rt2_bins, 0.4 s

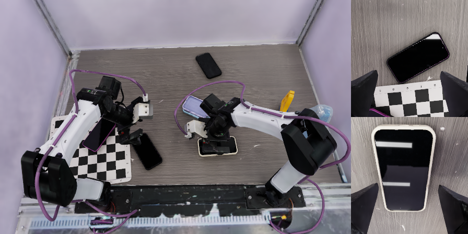R 208 -120 38, 0 25 -97, 100 4 1, 89. L 216 163 144, 0 -66 -75, -100 -1 1, 89. Camera -202 12 948, 50 3 -86, -2 -100 -4

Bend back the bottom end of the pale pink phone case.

0 126 130 139 147 129 129 0 128 128 128 128 128 128 1
